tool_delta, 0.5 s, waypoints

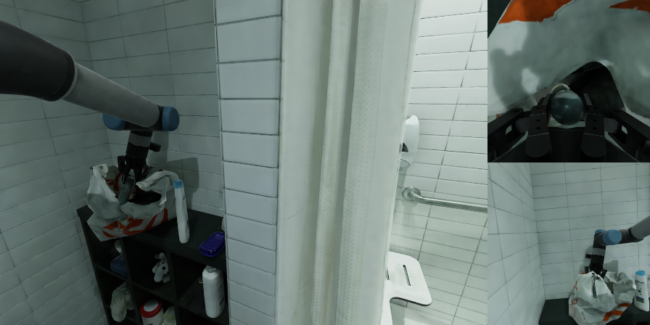R -444 339 835, -33 94 -8, 92 31 -23, 36. Camera 798, -1 31 95, 100 2 0

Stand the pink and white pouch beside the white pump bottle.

R500500501500500500517
